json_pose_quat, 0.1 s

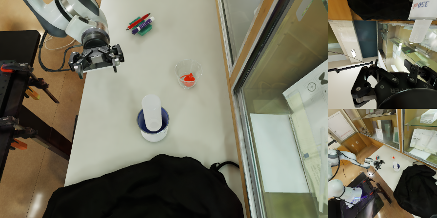R 484 -31 208, 17 -95 26, 98 17 -1, 88. Camera 643 -399 697, 2 45 -89, 100 -6 -1
{"arm": {"position": [0.484, -0.031, 0.208], "rotation": [0.605, 0.389, 0.470, -0.512], "gripper": 0.088}}

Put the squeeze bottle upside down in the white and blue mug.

{"done": true}
